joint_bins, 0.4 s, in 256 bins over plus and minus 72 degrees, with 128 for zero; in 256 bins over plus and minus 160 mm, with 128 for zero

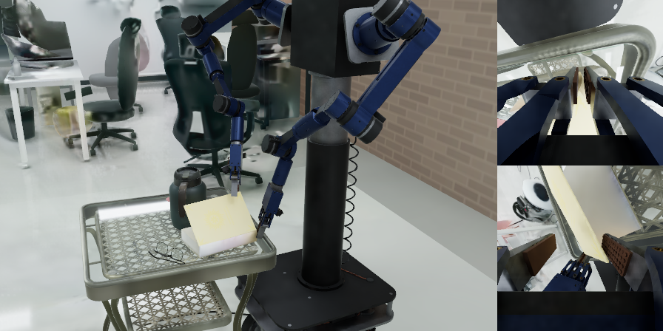R joints -37 77 -80 32 31 131, 329 -23 153, 26 47 -84, -40 -74 -54, 62. L joints 46 102 -54 155 -50 -82, 272 62 33, 29 -10 -95, 31 95 0, 8. Torso joints 226. Base. Camera 1008 1525 887, -40 -85 -34, -90 43 0

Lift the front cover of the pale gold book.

132 134 122 107 132 151 208 128 128 128 128 128 128 15 128 128 128 128
